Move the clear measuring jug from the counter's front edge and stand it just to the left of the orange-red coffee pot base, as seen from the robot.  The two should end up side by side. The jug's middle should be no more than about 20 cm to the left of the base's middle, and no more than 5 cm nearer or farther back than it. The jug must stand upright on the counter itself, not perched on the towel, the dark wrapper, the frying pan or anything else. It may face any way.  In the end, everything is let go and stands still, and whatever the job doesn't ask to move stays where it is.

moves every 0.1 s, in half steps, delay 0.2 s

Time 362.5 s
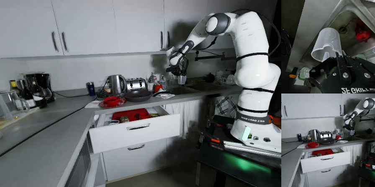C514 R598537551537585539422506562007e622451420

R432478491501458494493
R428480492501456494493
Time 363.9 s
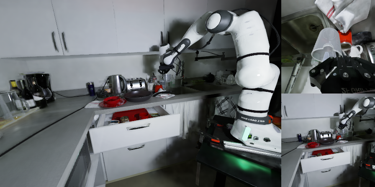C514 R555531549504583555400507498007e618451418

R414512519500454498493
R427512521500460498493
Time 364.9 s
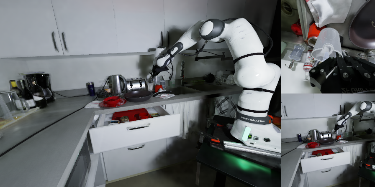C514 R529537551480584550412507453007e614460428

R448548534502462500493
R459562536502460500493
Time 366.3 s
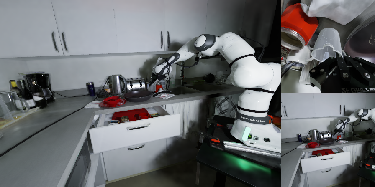C514 R521558557462584538438507422007e616476444

R495520507502494500493
R495514507502494500493
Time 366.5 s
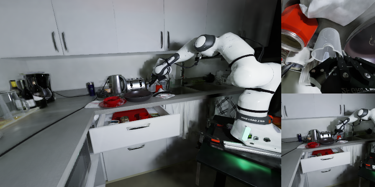C514 R521560557462584538438507422007e616476445

R495510507502494500493
R495506507504494501493
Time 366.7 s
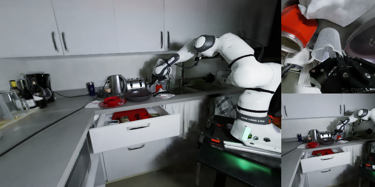C514 R521561557462584537439507421007e616477445

R495506507502494502493
R497506505
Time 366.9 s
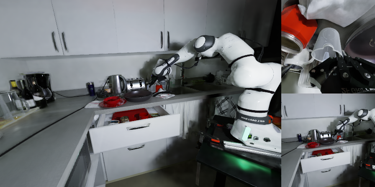C514 R521561557461584538439507421007e616477445

R497506505
R497504503
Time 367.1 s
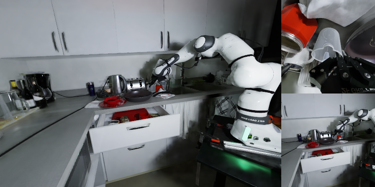C514 R521561558461584538440507421006e616477445

R497502503
hold
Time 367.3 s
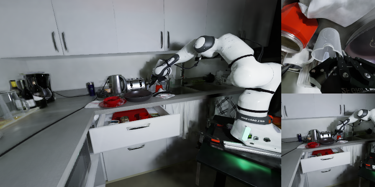C514 R520562558460584537440508420006e616478446

hold
hold
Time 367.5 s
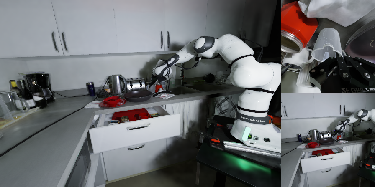C514 R520562558460584537441507420006e616478446

hold
hold
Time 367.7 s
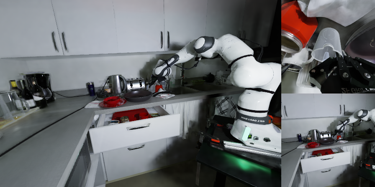C514 R520562558460584537441507420006e616479446

hold
R500512500
R500522502
R498530502
R499524504
R499522504
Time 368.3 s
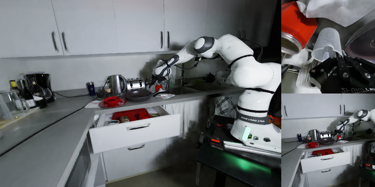C514 R520564558460584537441507420006e616479447

R499518504504500499493
R499518504
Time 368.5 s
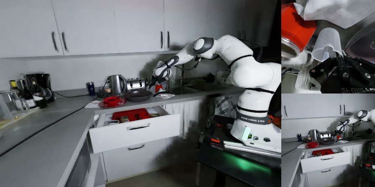C514 R520566558459584537441506420006e615480447

R501518504
R501518504
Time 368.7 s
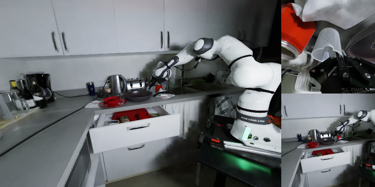C514 R519567558459583537441506420006e615481448

R503518503
R503512503
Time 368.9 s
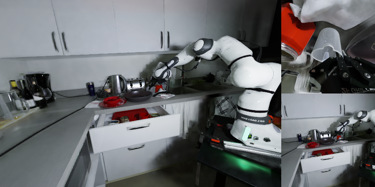C514 R519568558459583537441506420006e615482448

R503508503
R502506502
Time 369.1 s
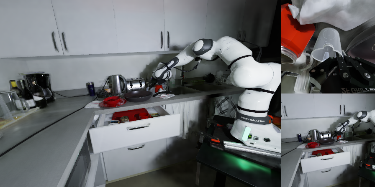C514 R519569558458583537441506420006e615482448

R502506502
R502506502
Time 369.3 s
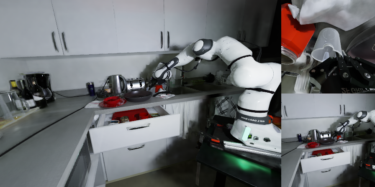C514 R519569558458583537441506420006e615482448

R502506500
R502506500
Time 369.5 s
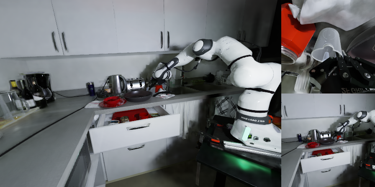C514 R519569559459583538441507420006e615482448

R504506499
R503504497
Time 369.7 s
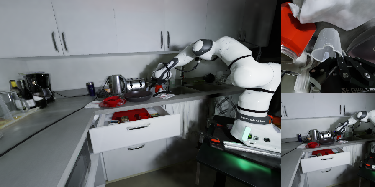C514 R519569559459583538441508420006e614482448

R503504497
R503504497
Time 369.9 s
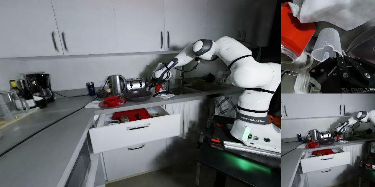C514 R519569559459583538441508420006e614482448

R503504497
R503504497
R503504497
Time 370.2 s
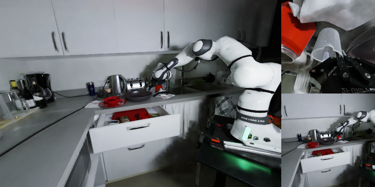C514 R519569559459583538441508419006e614482448

R503504497
R503504497
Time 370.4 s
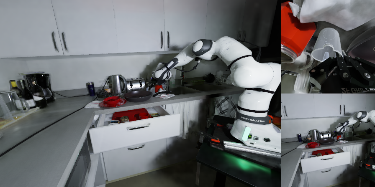C514 R519569559459583538441508420006e614482448

R503504497498500500540
R503502497498500500540
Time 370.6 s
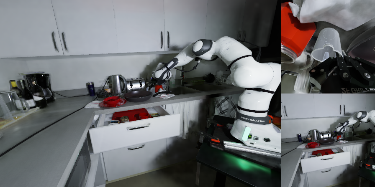C514 R519569559459583538441508420006e614482448

R506500499498500500540
R502490500500500502540
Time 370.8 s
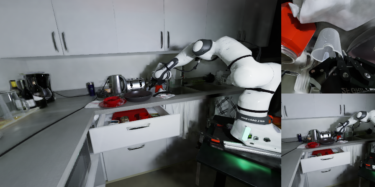C514 R520570559460583538441508420023e614483448

R509466494500500502540
R520446489500500502540
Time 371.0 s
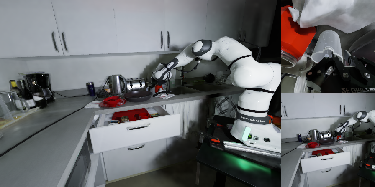C514 R520571559460584538441508420038e614483448

R532418478500498502540
R544394468500498502531
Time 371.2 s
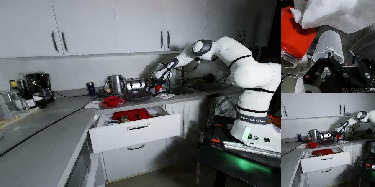C514 R521570560460583538440508420057e615482448

R554378457498498502521
R560374447498498500511
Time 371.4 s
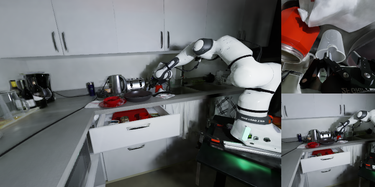C514 R523565560460583540440509421077e617478446

R553386445
R547400444496494499500
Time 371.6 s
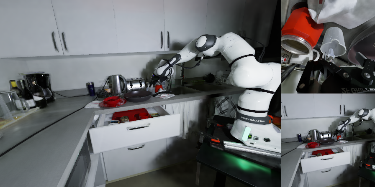C514 R527557559460582540439509422089e620473444

R528432451496494499500
R516460462498494500500
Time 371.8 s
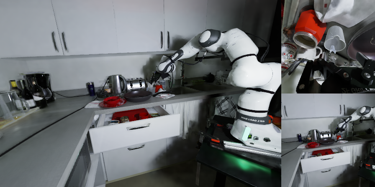C514 R531549557461583540438509422089e623468440

R506478470498494500500
R499486476498492502500
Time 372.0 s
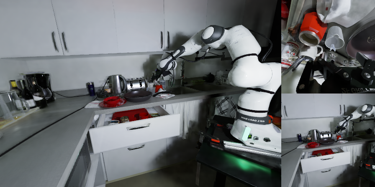C514 R533546554461583540438509422089e624464438

R496484482498494502500
R496480484498494502500
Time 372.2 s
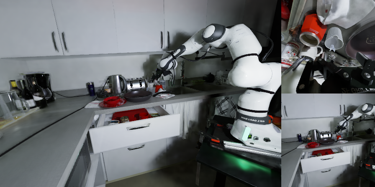C514 R534547554462583539439509422089e625464437

R497480488
R500484490
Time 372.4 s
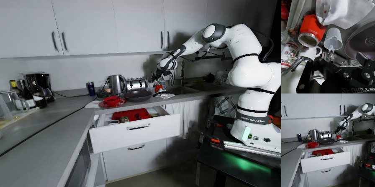C514 R533546553460583539439508421089e625463437

R503492493
R502498498
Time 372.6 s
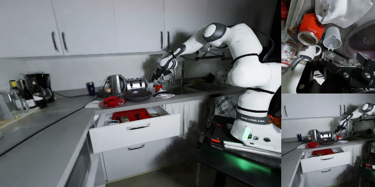C514 R533544552459583538440508420089e625463436

hold
hold
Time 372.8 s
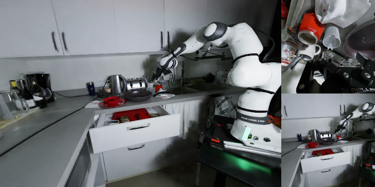C514 R533544552460583538441508420089e625462436

hold
hold
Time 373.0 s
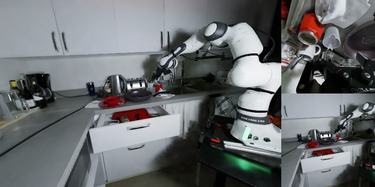C514 R533544551460583538441508420089e626462436

hold
hold
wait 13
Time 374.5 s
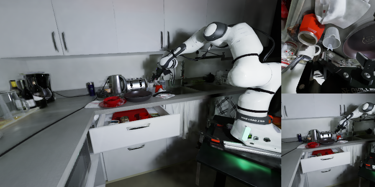C514 R533544552460583538441508420089e626462436

hold
hold
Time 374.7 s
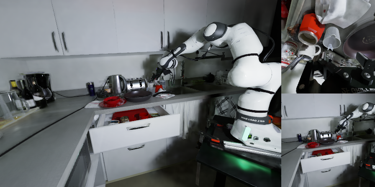C514 R533544552460583538441508420089e626462436

hold
hold
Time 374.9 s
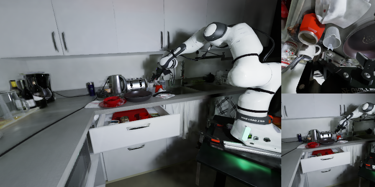C514 R533544552460583538441507420089e626462436

hold
hold
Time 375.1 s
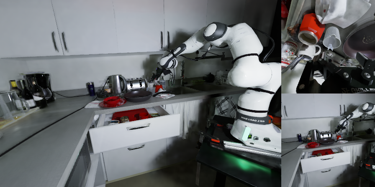C514 R533544552460583538441507420089e625462436

hold
hold
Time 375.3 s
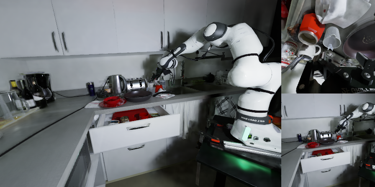C514 R533544552459583538441507420089e625462436

hold
hold
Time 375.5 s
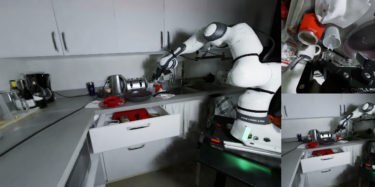C514 R533544552459583538441507420089e625462436

hold
hold
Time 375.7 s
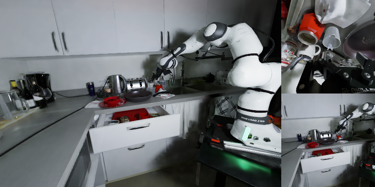C514 R533544552459583538441507420089e625462436

hold
hold
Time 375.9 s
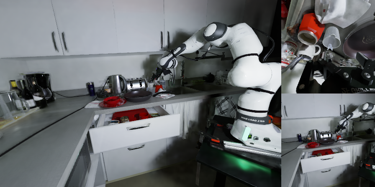C514 R533544552459583538441507420089e625462436

done
